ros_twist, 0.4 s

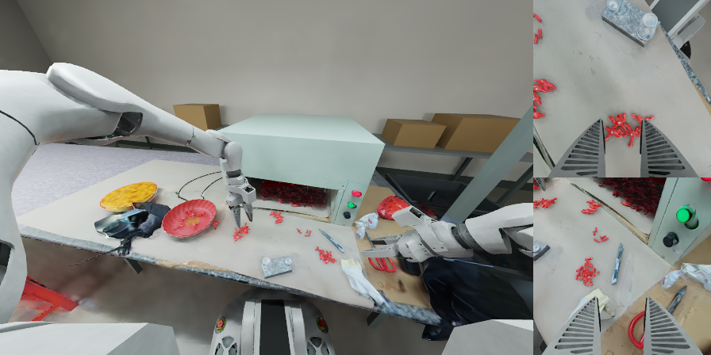R 225 -359 98, 46 33 -82, 58 -82 0, 72. L 368 123 76, -9 -10 -99, -73 69 0, 59. Base. Camera -119 25 594, 87 0 -50, 0 -100 0

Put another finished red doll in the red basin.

right_twist: {linear: {x: 0.000, y: 0.000, z: 0.000}, angular: {x: 0.00, y: 0.00, z: 0.00}}
right_gripper: {position: 0.072}
left_twist: {linear: {x: 0.025, y: -0.030, z: -0.095}, angular: {x: -0.02, y: 0.00, z: 0.00}}
left_gripper: {position: 0.052}
cmd_vel: {linear: {x: 0.000, y: 0.000}, angular: {z: 0.000}}
